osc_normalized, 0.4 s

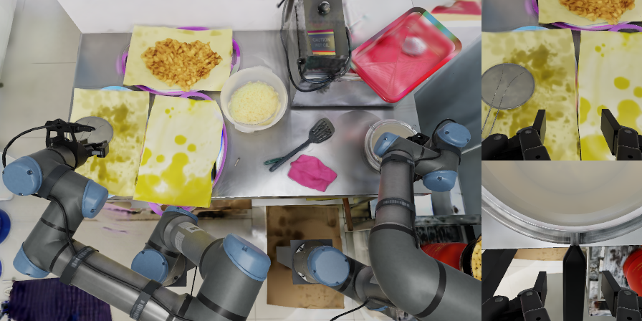R 282 -607 122, -23 1 -97, -2 -100 -1, 54. L 370 428 351, 53 -3 -85, -10 -100 -2, 54. Camera 73 -6 1217, 26 0 -96, -2 -100 0

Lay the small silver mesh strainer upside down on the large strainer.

[-0.060, -0.150, 0.445, 0.070, -0.413, 0.182, -0.23, -0.040, 0.523, -0.473, 0.051, -0.120, -0.176, -0.22]
